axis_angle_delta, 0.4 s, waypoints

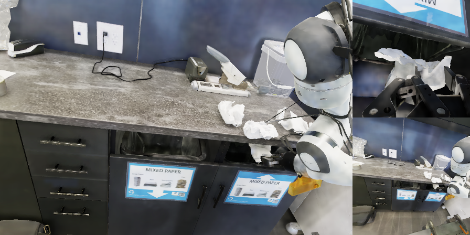R 597 -229 -102, 79 9 -61, -17 98 -7, 42. Camera 28 367 451, 81 -25 -53, -18 -97 18

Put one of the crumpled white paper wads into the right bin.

position: 3.3 -2.5 -2.0; rotation: 0.26 -0.96 0.10 8.5; gripper: 0.3
